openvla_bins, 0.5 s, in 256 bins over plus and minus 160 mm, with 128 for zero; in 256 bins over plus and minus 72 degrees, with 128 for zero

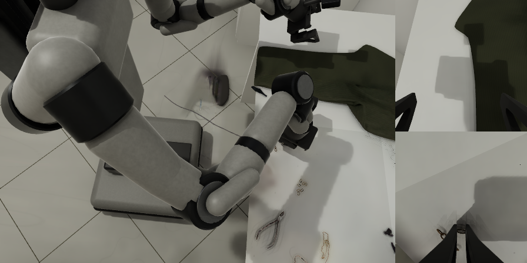R 238 25 767, 0 34 94, 86 48 -18, 9. L 340 -306 794, 78 17 60, -11 98 -14, 90. Base. Camera 739, 0 -36 -93

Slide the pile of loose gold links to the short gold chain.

128 131 128 127 128 129 8 128 128 128 128 128 128 253 128 128 128
